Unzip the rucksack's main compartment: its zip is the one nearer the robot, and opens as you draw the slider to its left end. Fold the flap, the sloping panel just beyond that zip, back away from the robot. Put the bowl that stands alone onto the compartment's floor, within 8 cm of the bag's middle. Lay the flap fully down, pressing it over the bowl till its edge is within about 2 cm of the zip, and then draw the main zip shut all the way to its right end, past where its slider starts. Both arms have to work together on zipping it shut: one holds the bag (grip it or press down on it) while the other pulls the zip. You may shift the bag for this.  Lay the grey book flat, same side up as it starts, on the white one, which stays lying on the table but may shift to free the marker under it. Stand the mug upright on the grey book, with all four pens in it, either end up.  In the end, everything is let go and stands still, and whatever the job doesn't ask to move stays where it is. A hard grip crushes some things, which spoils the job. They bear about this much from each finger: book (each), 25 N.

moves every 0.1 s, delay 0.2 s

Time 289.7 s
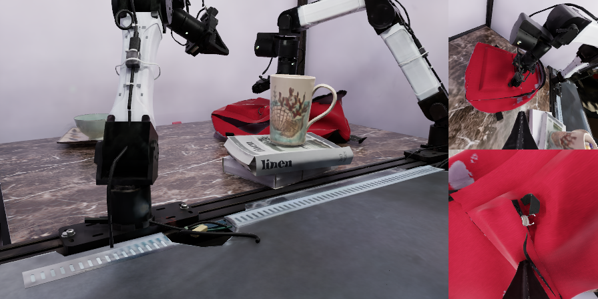C514 R541540546492600502452495588000 L499498521576549542564449442000

R507501494498500497500
R507501494498500497500
R506501494498500497500
R505501495 L500498500
R505501496
R504501497
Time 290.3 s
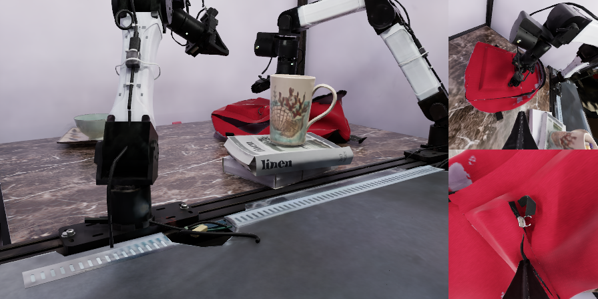C514 R541540545492600501452496588000 L499498521576549542564449443000

R503501498 L500498500
R502501498 L500498500
R502501499 L500498500
L500498500
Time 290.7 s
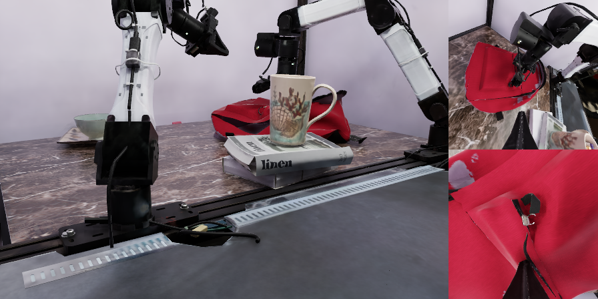C514 R542540545493600500452496588000 L499498522576549542564449443000

L500498500
L500498500
R503495497 L500498500
R506489496
R509480495
R511470495
R511459496
R507448498502500503500
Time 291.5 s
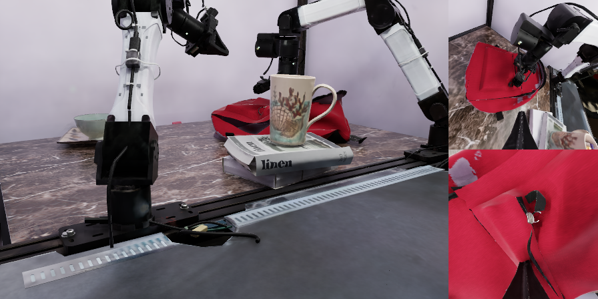C514 R544540544496600498452500588000 L499498522576549542564449443000

R504440501503500505500
R506439500503501505500
R507454499502500504500
R507468499502500503500
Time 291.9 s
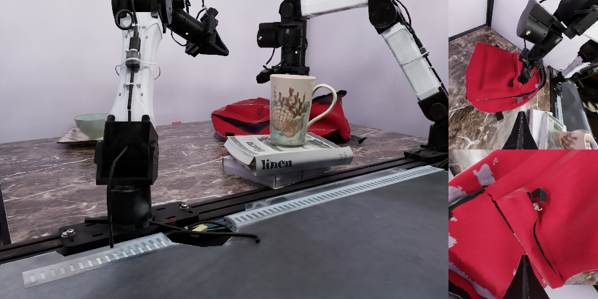C514 R545527543496600498452499588000 L499498522576549542564449443000

R506480500
R502483502502500503500
R500483503503500504500
R499483504503500504500
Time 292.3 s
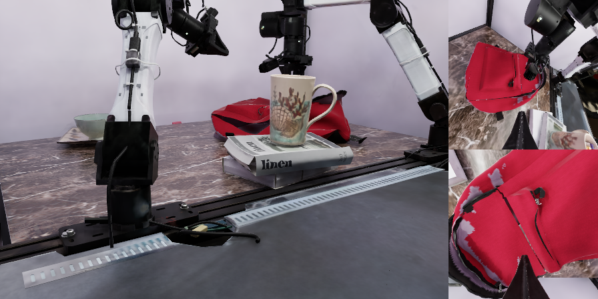C514 R547525542497600497452501588000 L499498522576549542564449442000

R498484504503500504500
R498487503503500504500
R500493501
R500498500
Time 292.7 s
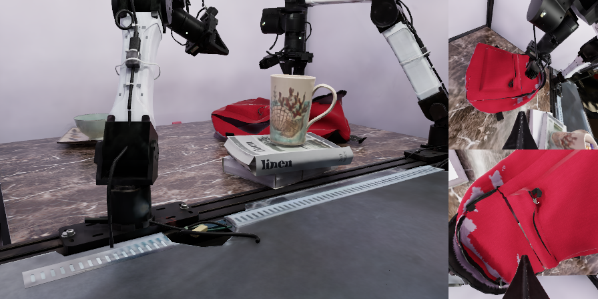C514 R547521543494600499452498588000 L499498522576549542564450442000

R500503501
R499507501
R499507501
R500507500
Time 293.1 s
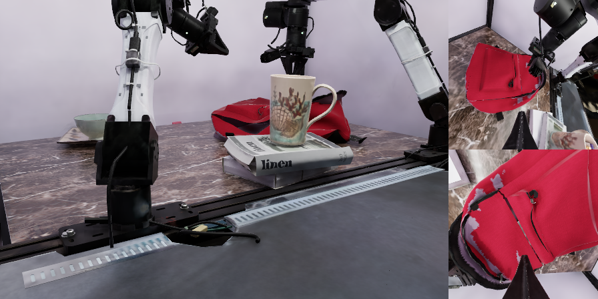C514 R547519543492600500452496588000 L499498522576549542564450442000

R501507500
R501506500
R500504501
R499503501
R499503501
R512497501499492503528
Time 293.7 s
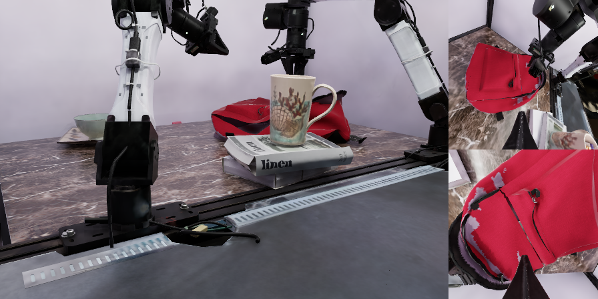C514 R547520543494600500452497588003 L499498522576549542564450442000

R524491501498485507528
R537488501497483510522
R540476501498484514500
R534474499499485516500
R528483496499490512500 L511501510501495499500
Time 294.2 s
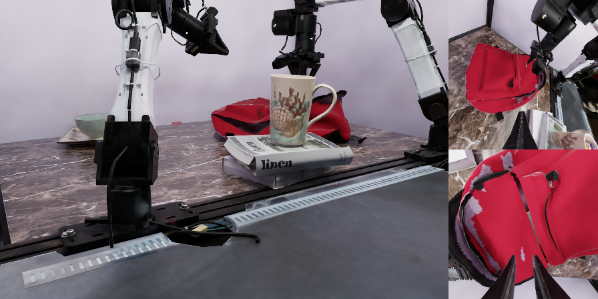C514 R561520544491599494443500582028 L499498522576549542564450442000

R524493495498494508500 L522503521502491499500
R522499494498498505500 L531504530503487499500
R523500494498500505500 L539512526502490500500
R525499494498501505500 L540522522499492500500
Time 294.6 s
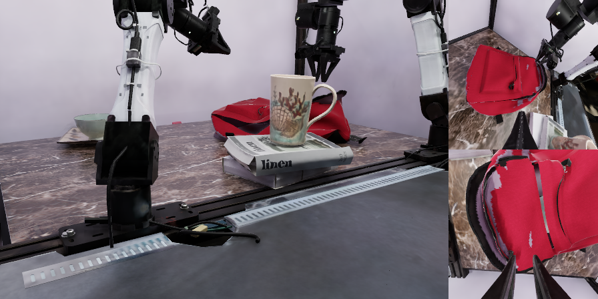C514 R570519544487599491439499580028 L503497525574548547567450445000

R524498494498501506500 L537531519496493501500
R514495495499500506500 L537541519493494502500
R504494496500499505500 L539547519492495503500
R496493497501498505500 L539545518493496503500
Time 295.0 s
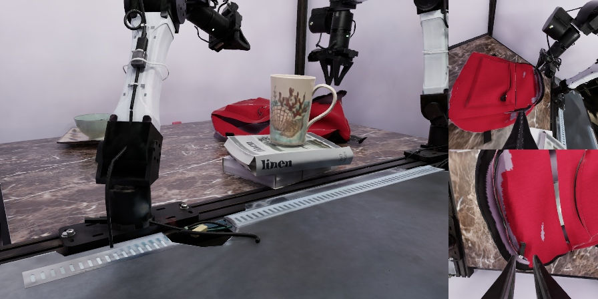C514 R579521543486598489442501581028 L516497527572548550569451447000

R495494497501498504500 L540539517495497502500
R496494496500499504500 L541534517497497502500
R496494496500499504500 L541531518498497501500
R497494496500499503500 L542534518500499500500
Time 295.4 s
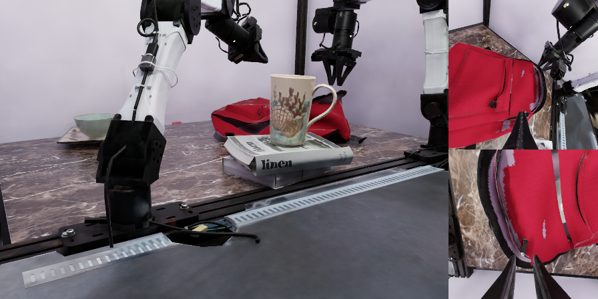C514 R579521543485598489441500581028 L529504530571551548570450449000

R498496497 L543536518502501499500
R499498498 L535535517503501499500
L525540514502502499500
L516542510
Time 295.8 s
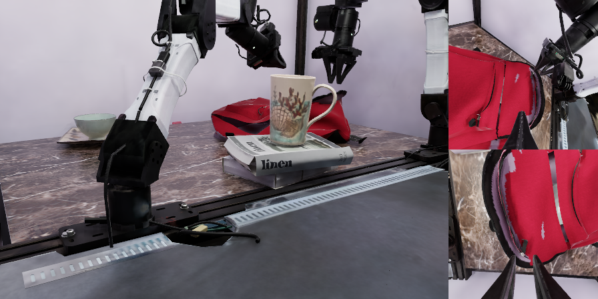C514 R578519542482598489441498581028 L543510532573550547569451446000

L510539508501501500500
L507543505
L506540503498501501500
L506538502
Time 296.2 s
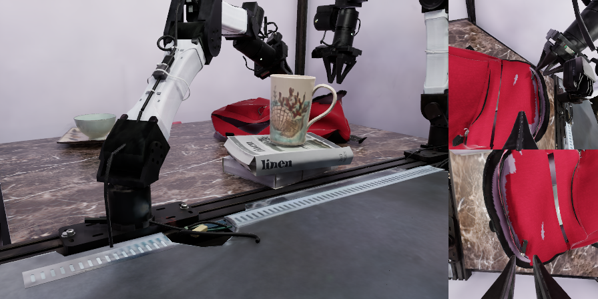C514 R578519542482598489441498581028 L544516533573550547568451445000

L505532502498501501500
L505533501
L505533501
L505535500497501502500
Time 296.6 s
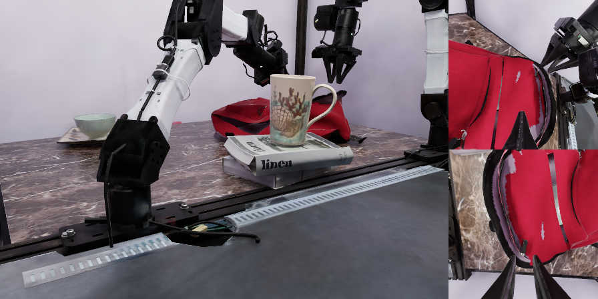C514 R578519542482598489441498581028 L545519533573550547568451446000

L505534500497501502500
L505532500
L505532500
L505532500
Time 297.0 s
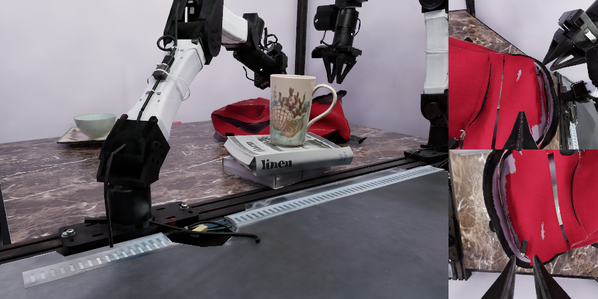C514 R578519542482598489441498581028 L544521533573551546568451446000

L505529501
L505527501
L504526500
L503521500
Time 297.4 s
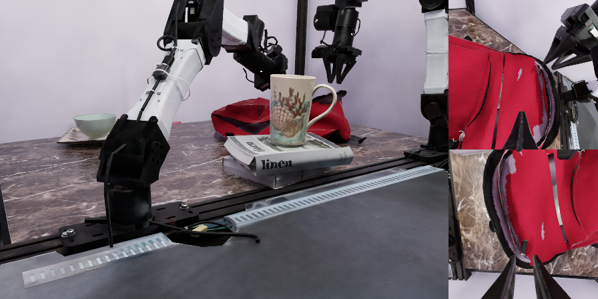C514 R578519542482598489441498580028 L545524533573551546568451446000

L501511500
hold
L499494502
L499494501
